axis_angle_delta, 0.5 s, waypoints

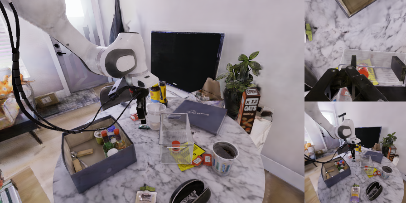R 554 -39 225, 2 -3 -100, 77 64 0, 59. Camera 179 -436 601, 65 59 -48, 64 -76 -7

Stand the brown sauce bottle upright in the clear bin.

position: -9.2 9.0 -0.7; rotation: 0.35 0.25 0.90 4.6; gripper: 5.7
